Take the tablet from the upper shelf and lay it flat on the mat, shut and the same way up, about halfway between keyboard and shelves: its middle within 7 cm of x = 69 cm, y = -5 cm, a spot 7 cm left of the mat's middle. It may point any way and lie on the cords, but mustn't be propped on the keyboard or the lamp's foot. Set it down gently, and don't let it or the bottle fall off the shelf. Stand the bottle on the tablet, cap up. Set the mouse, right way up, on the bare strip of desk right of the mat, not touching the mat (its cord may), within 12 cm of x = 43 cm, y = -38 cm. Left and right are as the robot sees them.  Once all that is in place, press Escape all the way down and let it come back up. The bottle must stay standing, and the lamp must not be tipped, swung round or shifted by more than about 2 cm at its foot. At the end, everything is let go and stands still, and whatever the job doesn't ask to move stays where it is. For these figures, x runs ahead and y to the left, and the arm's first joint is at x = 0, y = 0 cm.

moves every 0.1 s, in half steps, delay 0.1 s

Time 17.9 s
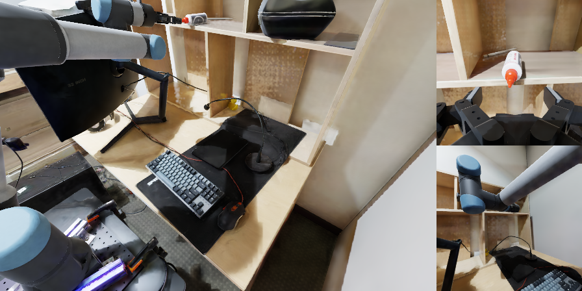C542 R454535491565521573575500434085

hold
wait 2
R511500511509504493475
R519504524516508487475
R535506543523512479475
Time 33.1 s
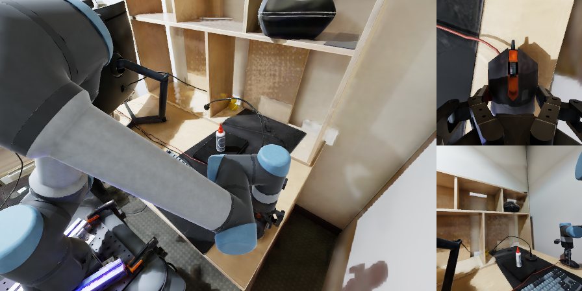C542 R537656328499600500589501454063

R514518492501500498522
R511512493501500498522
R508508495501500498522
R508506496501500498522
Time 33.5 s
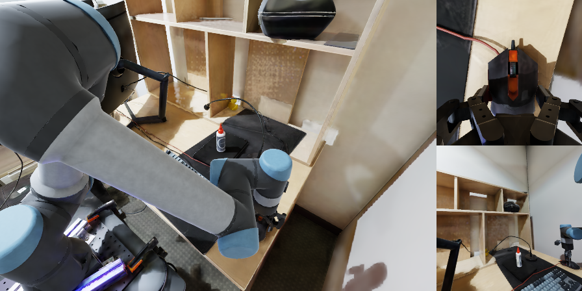C542 R538658328499600500589500455066

R506504496500500500517
R503504497
hold
hold
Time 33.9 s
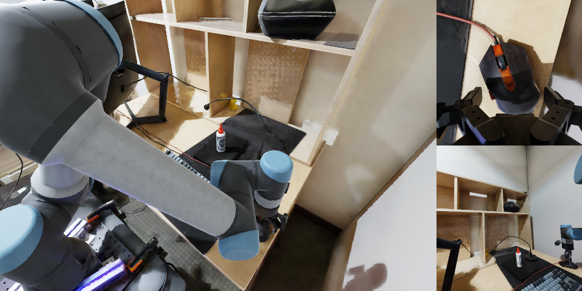C542 R539659327500600500589500455085

hold
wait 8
R499468502
R499440502
R481396516
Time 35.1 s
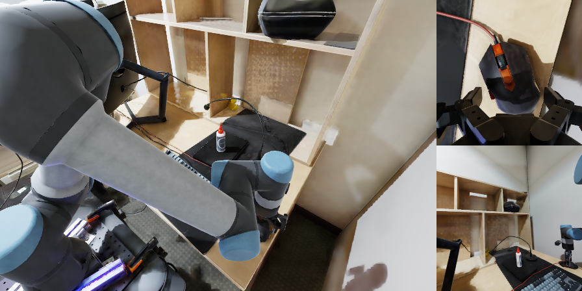C542 R539657327499600500589501455085

R462362528
R427356554
R395362576
R369378594501502498500
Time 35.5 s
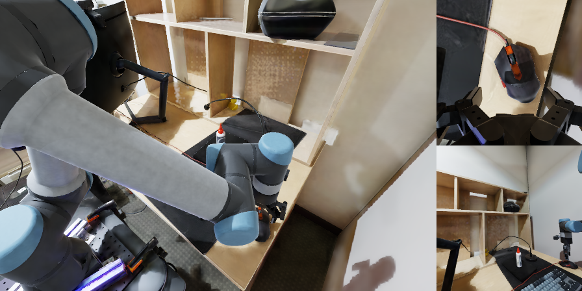C542 R533642331500600500589500455085

R350394604
R338412613506506496460
R331428616508508495460
R325446620512514492460
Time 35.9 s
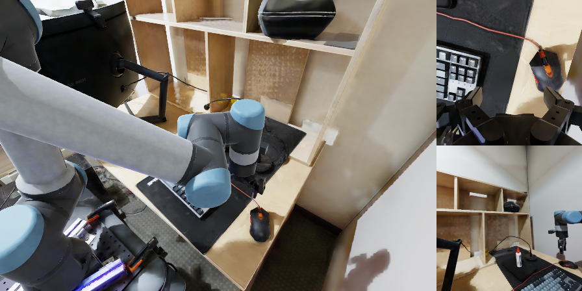C542 R516629344501600501589500454084

R322460623514516490490
R321474625517520489460
R319480625518522487460
R318486626519522488460
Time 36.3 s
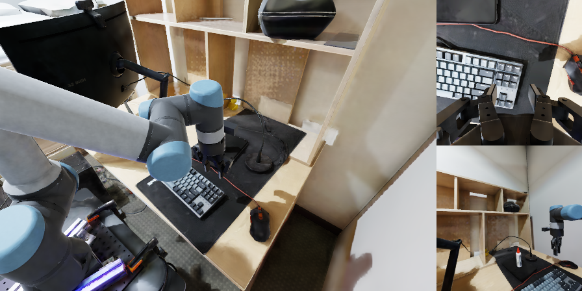C542 R495624359505600507585499447045

R318488626519524488460
R321490625519524488468
R322490623520524486482
R345490607519520488494
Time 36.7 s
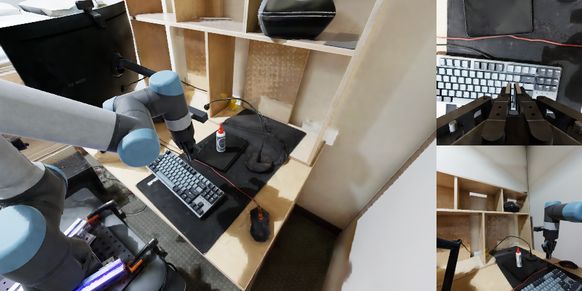C542 R476623373511599513580499440005

R366492591516516491495
R407494561511512493500
R439498537506508496500
R467500520
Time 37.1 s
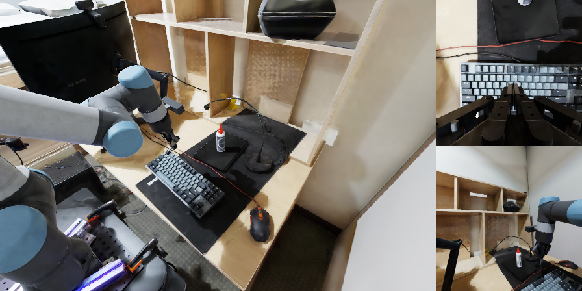C542 R459622385517597519575500434001

R484500509
R492502504
R496502500
hold
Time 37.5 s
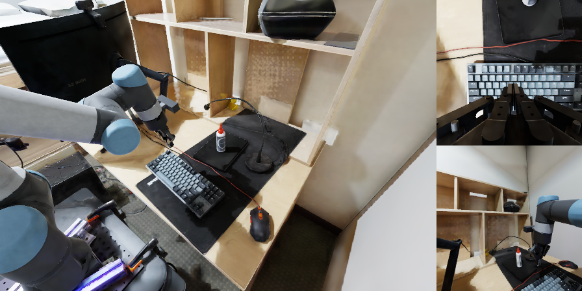C542 R457621386517597519574500433001

hold
hold
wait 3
R492514521506498496499
R481530540509498493499
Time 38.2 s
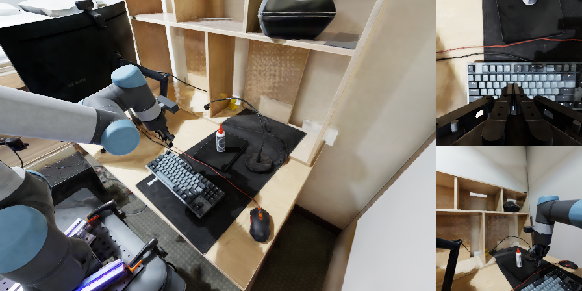C542 R456622386518597519574499433001

R463556576518498485499
R448580606524500481499
R437596628528500476499
R429606640531500475499
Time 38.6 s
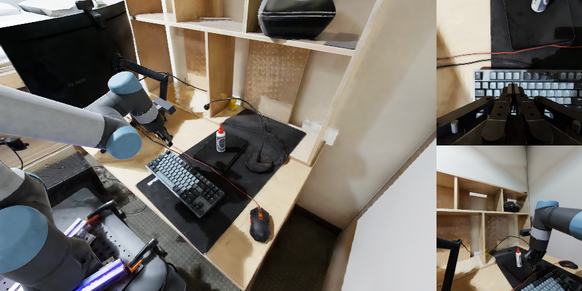C542 R452629396524593526575500433001

R436608619525500477499
R448608594522500482499
R462598561512500490499
R477588534507500494499
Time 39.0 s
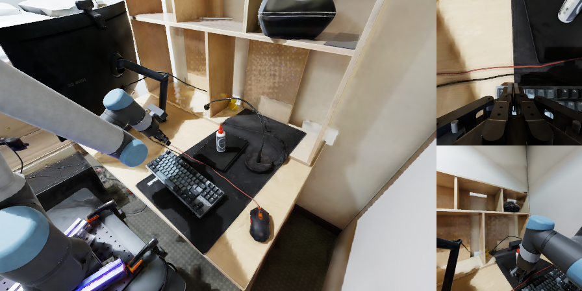C542 R446639409532588535575500433001

R487572517
R493558508
R497542503
R497528501
